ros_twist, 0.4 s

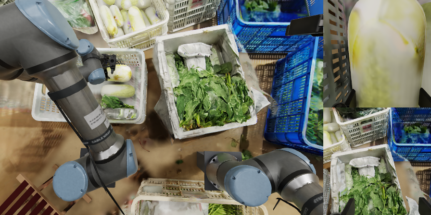R 382 -324 792, 47 2 -88, 2 -100 -1, 87. L 526 334 147, 2 -4 -100, -100 3 -2, 84. Camera 150 -14 1129, 16 2 -99, 2 -100 -1

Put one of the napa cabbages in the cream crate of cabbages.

right_twist: {linear: {x: 0.000, y: 0.000, z: 0.000}, angular: {x: 0.00, y: 0.00, z: 0.00}}
right_gripper: {position: 0.087}
left_twist: {linear: {x: -0.002, y: -0.001, z: 0.020}, angular: {x: 0.00, y: 0.00, z: 0.00}}
left_gripper: {position: 0.050}
